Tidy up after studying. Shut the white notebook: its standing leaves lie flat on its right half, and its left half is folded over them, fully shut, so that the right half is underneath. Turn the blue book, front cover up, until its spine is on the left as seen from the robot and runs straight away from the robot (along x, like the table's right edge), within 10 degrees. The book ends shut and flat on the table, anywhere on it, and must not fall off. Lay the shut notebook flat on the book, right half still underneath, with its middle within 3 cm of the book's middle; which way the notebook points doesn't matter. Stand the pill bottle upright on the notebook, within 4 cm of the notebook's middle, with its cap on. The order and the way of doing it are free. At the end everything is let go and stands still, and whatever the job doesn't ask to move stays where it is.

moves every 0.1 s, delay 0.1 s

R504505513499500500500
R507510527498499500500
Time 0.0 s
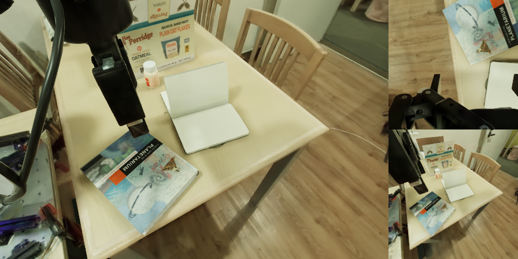C551 R479555299511599493463511592089e357460287

R511515539
R513518546497500500500
R515519548497500501500
R516517547497500501500
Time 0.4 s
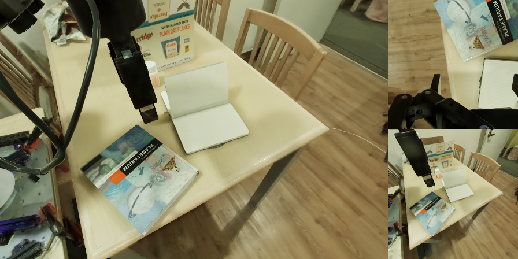C551 R481560309511599491462513591089e362459290

R518515546497500501500
R519515546496501500500
R519515545496501500500
R519515546496500500500
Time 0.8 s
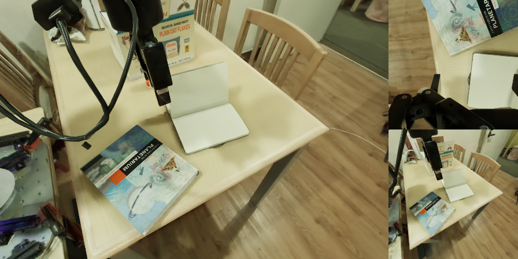C551 R484565323511599488461515591089e370459295

R520516545496500500500
R521515544495500500500
R521516544495500500500
R521516544495500500500
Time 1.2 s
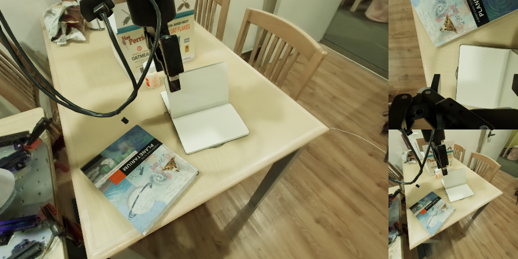C551 R487570336510598485460517590089e379459300

R521516544495500500500
R521516544495500500500
R521516545495500500500
R520516544494500500500
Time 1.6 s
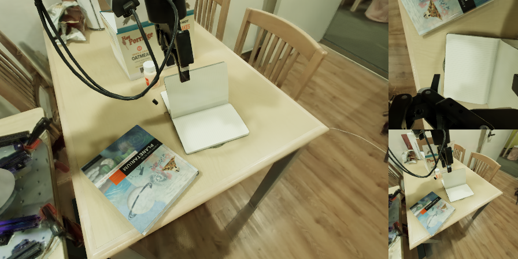C551 R491575349511598483459520589089e389462307

R519516544494500500500
R518516544494500500500
R517514541494501500500
R515510530494501501500
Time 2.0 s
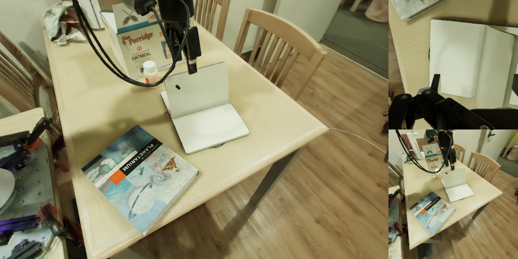C551 R495580363511597481458522588089e398466314

R514508525495501501500
R513506521495501500500
R512505519495501500500
R510504518496501500500
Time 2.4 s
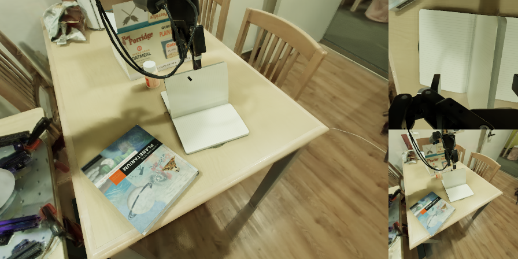C551 R498584371511597478457524587089e404470319

R508504515496501500500
R507503512496501500500
R506502510496501500500
R506501510496501500500
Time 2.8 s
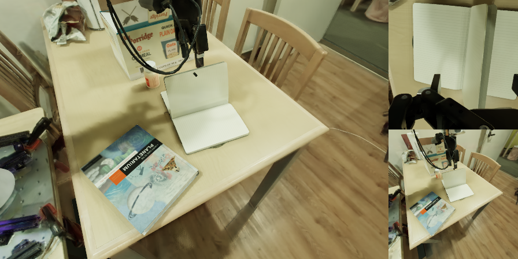C551 R499585375511597477457525587089e407472322

R506501509496501500500
R505501509496501500500
R504500506496501499500
R504499503497501499500
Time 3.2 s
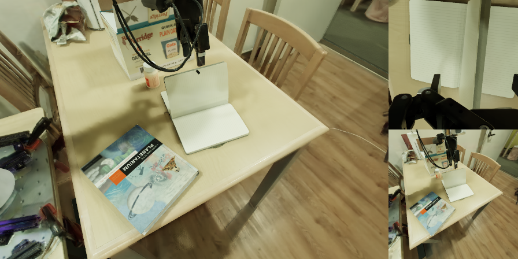C551 R500586378510597476457526587089e408474324

R503498501497501499500
R503498500
R502498500
R502498500
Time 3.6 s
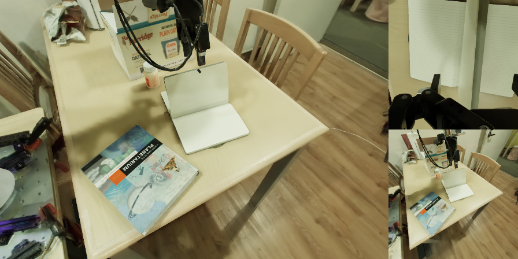C551 R501587378511596476457526587089e409474324

R501498500
R501499501
hold
hold
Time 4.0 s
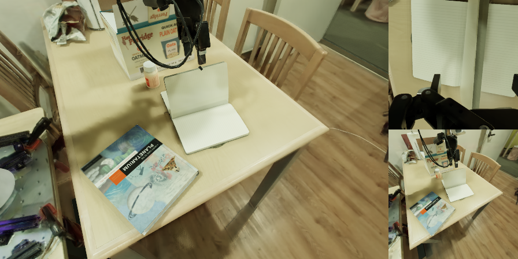C551 R501586379511596474458528586089e409475325

hold
hold
hold
hold
R502514496500500501460
